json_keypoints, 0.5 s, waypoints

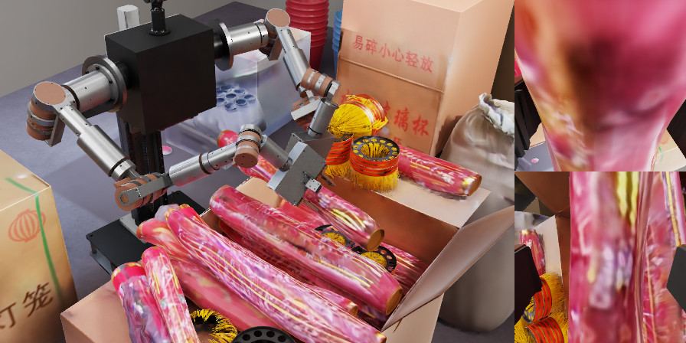R 631 22 1017, 36 58 -73, -1 -79 -62, 72. L 493 69 980, -17 -29 -94, -1 -96 29, 65. Camera 1494 -998 1998, -61 56 -56, 67 74 0
{"right": {"points": [587.1, -47.0, 1105.1, 630.9, 58.2, 1045.6, 630.3, -14.0, 988.7]}, "left": {"points": [513.5, 103.2, 1093.6, 493.0, 28.2, 992.8, 494.0, 109.3, 968.0]}}

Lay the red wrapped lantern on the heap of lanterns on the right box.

{"right": {"points": [586.2, -15.1, 1058.8, 629.6, 89.9, 998.8, 628.6, 17.5, 942.0]}, "left": {"points": [514.4, 105.5, 1094.4, 495.2, 50.0, 987.4, 495.7, 92.1, 974.6]}}
